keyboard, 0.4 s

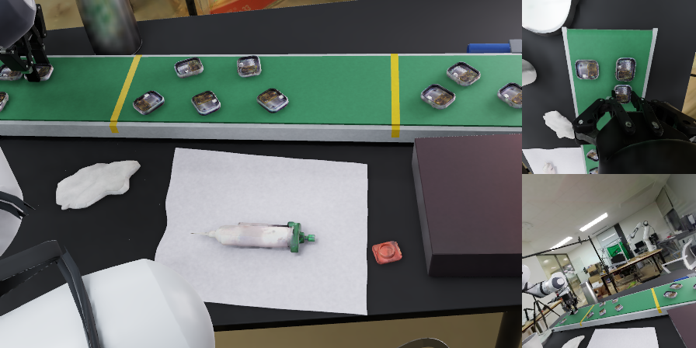R -472 684 858, -1 100 -1, 13 1 99, 39. Camera 748, -8 76 64, 99 11 0

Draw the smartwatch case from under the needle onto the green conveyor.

> f1 x39
